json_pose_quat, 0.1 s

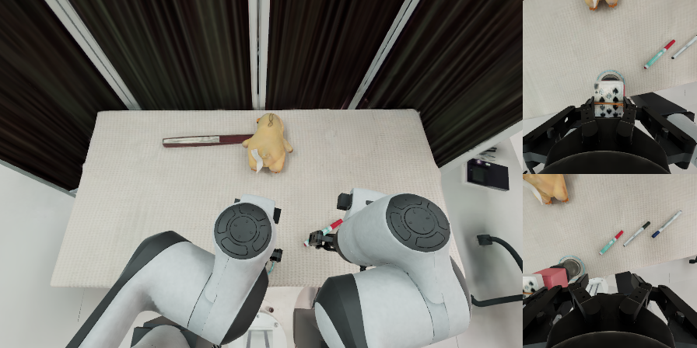R 279 -163 218, 1 -1 -100, -16 -99 0, 85. L 263 35 195, 1 0 -100, -17 -99 0, 53. Camera 207 16 848, 36 1 -93, 6 -100 2
{"right": {"position": [0.279, -0.163, 0.218], "rotation": [0.002, 0.997, -0.078, 0.003], "gripper": 0.085}, "left": {"position": [0.263, 0.035, 0.195], "rotation": [0.001, 0.996, -0.085, 0.005], "gripper": 0.053}}

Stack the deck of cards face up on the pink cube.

{"left": {"position": [0.263, 0.032, 0.188], "rotation": [0.001, 0.996, -0.089, 0.002], "gripper": 0.038}}
